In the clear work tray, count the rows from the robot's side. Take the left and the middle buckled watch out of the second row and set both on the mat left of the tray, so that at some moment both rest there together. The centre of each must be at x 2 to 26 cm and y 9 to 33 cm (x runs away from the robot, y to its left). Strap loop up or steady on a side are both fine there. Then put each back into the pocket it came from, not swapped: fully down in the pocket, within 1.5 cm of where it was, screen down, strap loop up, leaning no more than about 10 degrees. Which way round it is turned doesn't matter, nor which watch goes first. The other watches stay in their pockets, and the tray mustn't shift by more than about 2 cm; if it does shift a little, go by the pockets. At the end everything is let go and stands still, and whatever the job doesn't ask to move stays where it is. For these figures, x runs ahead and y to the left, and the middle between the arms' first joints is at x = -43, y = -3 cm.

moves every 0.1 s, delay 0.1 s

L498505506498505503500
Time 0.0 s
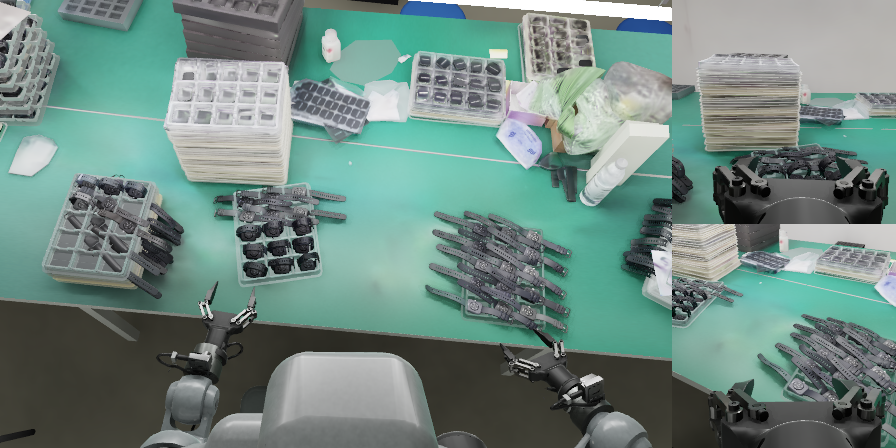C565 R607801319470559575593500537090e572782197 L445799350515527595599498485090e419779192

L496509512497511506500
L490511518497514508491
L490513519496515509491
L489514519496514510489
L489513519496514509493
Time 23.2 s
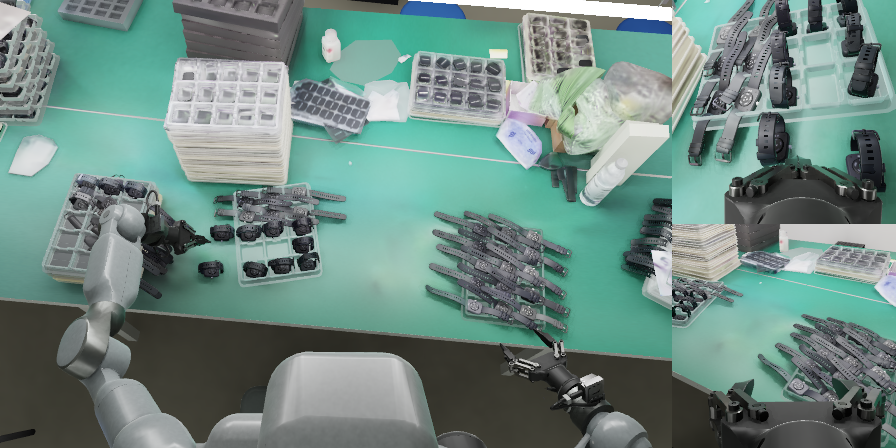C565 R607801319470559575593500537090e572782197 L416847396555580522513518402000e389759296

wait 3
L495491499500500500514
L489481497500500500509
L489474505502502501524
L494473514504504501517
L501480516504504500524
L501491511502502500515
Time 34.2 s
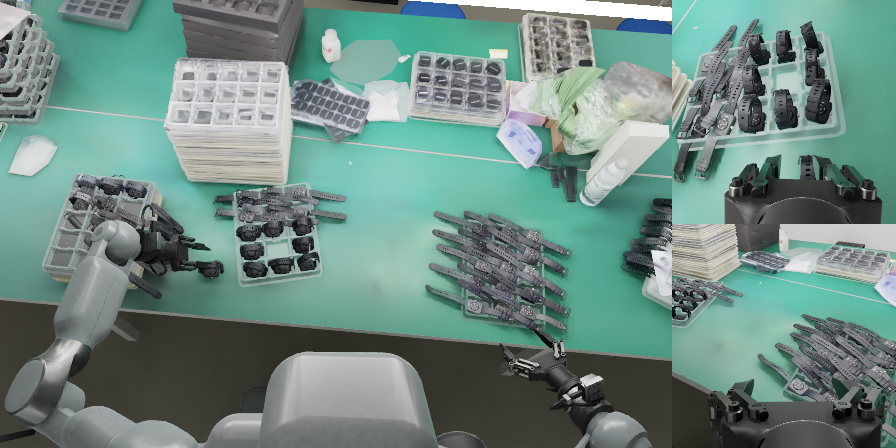C565 R607801319470559575593500537090e572782197 L419834379555580523512520403038e372756275

L481499493
L477500492499500501500
L484499495
L488498497
L488498497
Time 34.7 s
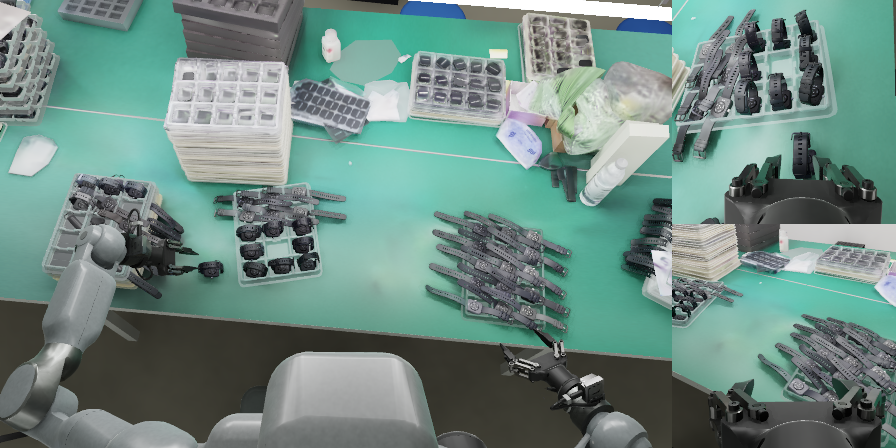C565 R607801319470559575593500537090e572782197 L411834376555581522512519403038e370754273

L489499497
L491499497499500499500
L491499497
L490498499
L491497499
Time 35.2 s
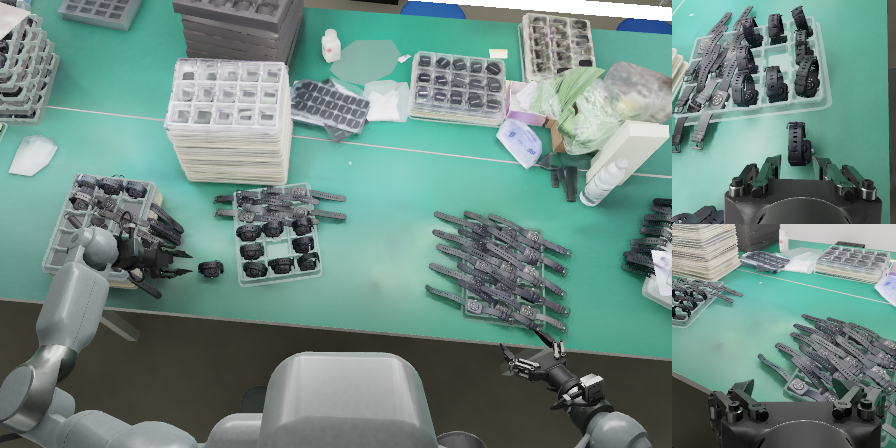C565 R607801319470559575593500537090e572782197 L407834374555581521512518402038e369753272

L493498500
L496499500
L498498500
L499498500
L499498501
L498498501
L498498501
hold
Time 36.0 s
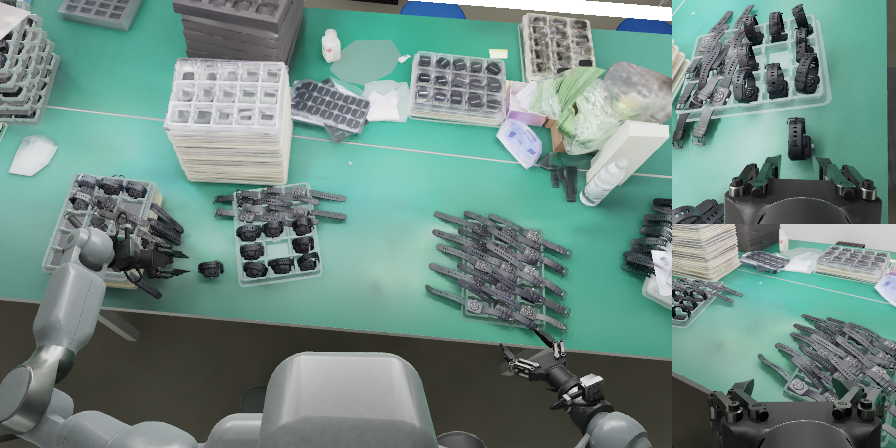C565 R607801319470559575593500537090e572782197 L406834374555581521512518402038e369753272

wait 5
L509508502
L518516504500499500500
L524520503
L520520501499499500500
L515516502
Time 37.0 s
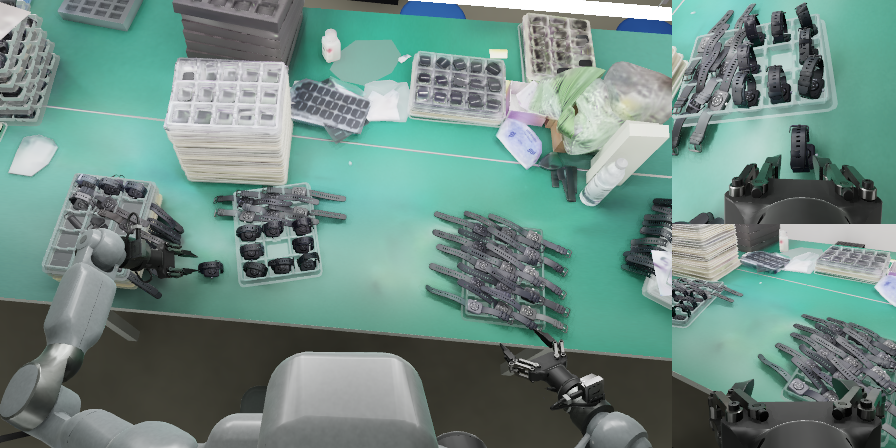C565 R607801319470559575593500537090e572782197 L412839376555580523513519403038e371755273

L511513500
L508512500
L506511500
L506510499
L505509500
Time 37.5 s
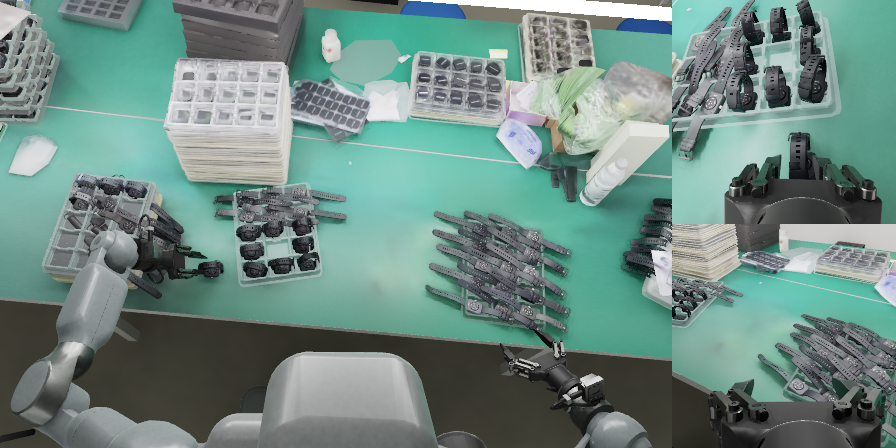C565 R607801319470559575593500537090e572782197 L416843377555580523514518403038e374758275

L506509500
L506509500
L505508500
L503506499500500500462
L503504499500500500462
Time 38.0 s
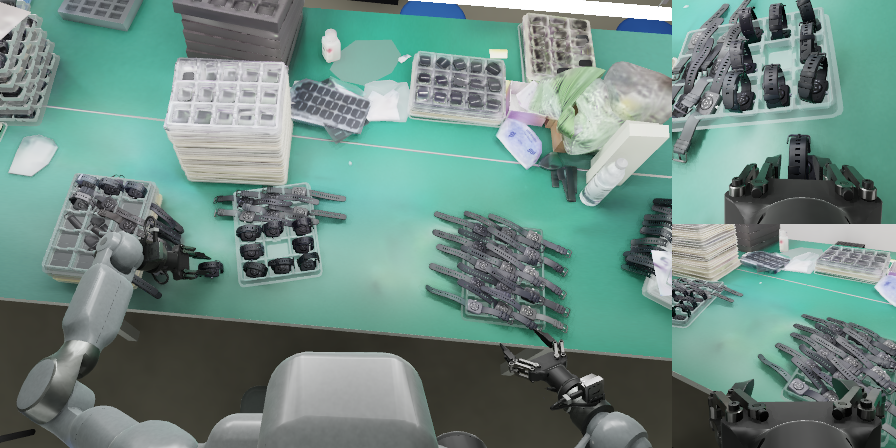C565 R607801319470559575593500537090e572782197 L418846378555580523514518403032e375760276

L502503499499500501475
L502503498499500501480
L502503498500500500480
L502503498500500500480
L501503498
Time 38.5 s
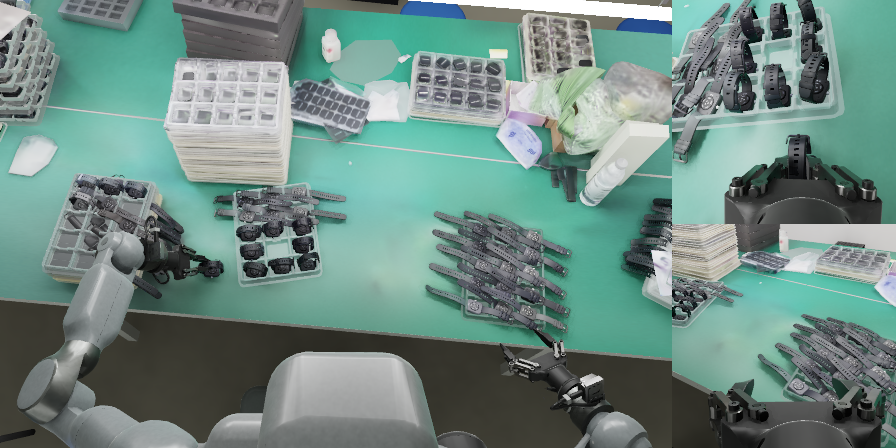C565 R607801319470559575593500537090e572782197 L418846378555581523514518403020e375759276

L501503498
L501503498
L501503498
L501490498
L501478498
L501467501
L502461503
L512466507
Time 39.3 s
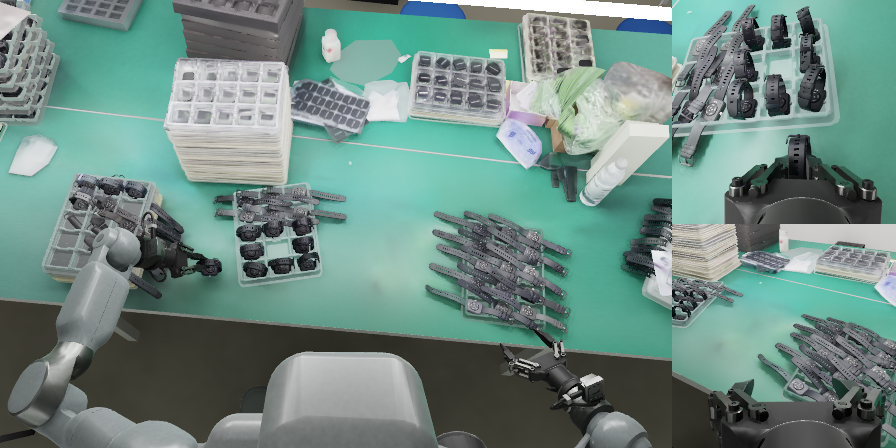C565 R607801319470559575593500537090e572782197 L418838377554581522515517403020e373757275

L521473510
L531485511
L534494513
L536499513
L535498513
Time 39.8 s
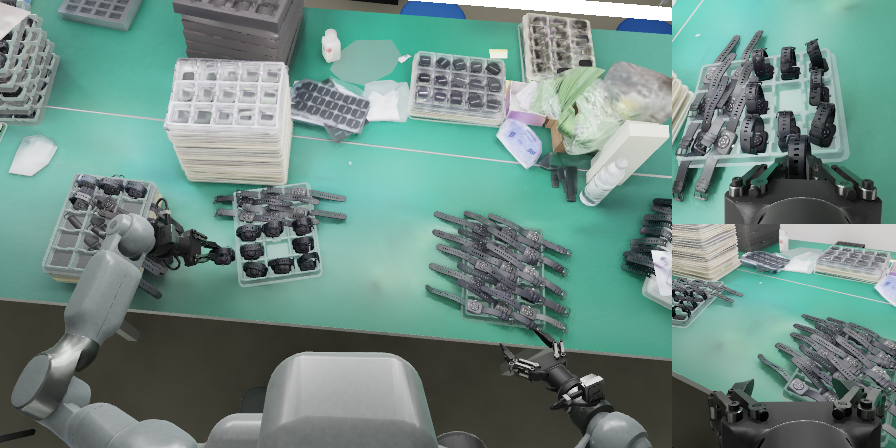C565 R607801319470559575593500537090e572782197 L430830382554581523515517403020e375757279

L535498513
L535499513
L535499514
L532499514
L519499509
